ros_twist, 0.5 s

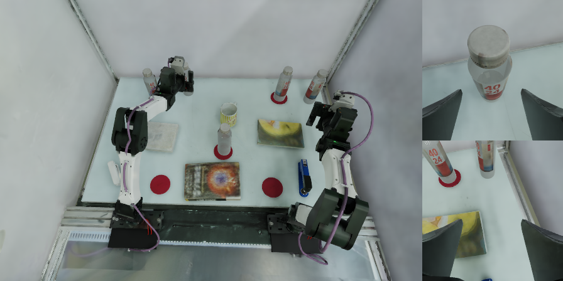R 371 -423 208, 91 -24 -34, -25 -97 0, 87. L 635 166 131, 93 -20 -30, -21 -98 1, 87. Camera -175 -24 950, 50 5 -86, 4 -100 -3

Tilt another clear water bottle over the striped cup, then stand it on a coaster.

right_twist: {linear: {x: 0.000, y: 0.000, z: 0.000}, angular: {x: 0.00, y: 0.00, z: 0.00}}
right_gripper: {position: 0.087}
left_twist: {linear: {x: 0.043, y: -0.011, z: -0.010}, angular: {x: 0.00, y: 0.00, z: 0.00}}
left_gripper: {position: 0.087}
